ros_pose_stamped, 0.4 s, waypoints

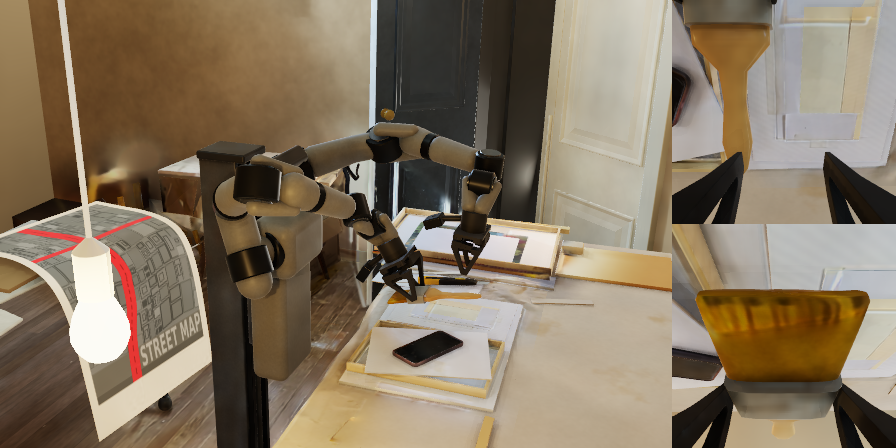R 364 18 91, 54 1 -84, -1 100 0, 62. L 468 59 154, -8 -1 -100, -1 100 -1, 50. Base. Camera 805 -1522 834, -36 87 -34, 92 38 0
right_pose: {position: {x: 0.3635, y: 0.0182, z: 0.0913}, orientation: {x: -0.005, y: 0.960, z: 0.004, w: 0.279}}
right_gripper: {position: 0.0616}
left_pose: {position: {x: 0.4679, y: 0.0593, z: 0.1541}, orientation: {x: 0.005, y: -0.999, z: 0.005, w: 0.039}}
left_gripper: {position: 0.0501}
base: {forward: 0.0000, left: 0.0000, turn_left: 0.000}

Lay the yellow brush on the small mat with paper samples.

right_pose: {position: {x: 0.3651, y: 0.0291, z: 0.0929}, orientation: {x: -0.007, y: 0.959, z: 0.005, w: 0.284}}
right_gripper: {position: 0.0506}
left_pose: {position: {x: 0.4688, y: 0.0572, z: 0.1568}, orientation: {x: 0.003, y: -0.999, z: 0.002, w: 0.039}}
left_gripper: {position: 0.0496}
base: {forward: -0.0003, left: 0.0003, turn_left: 0.000}
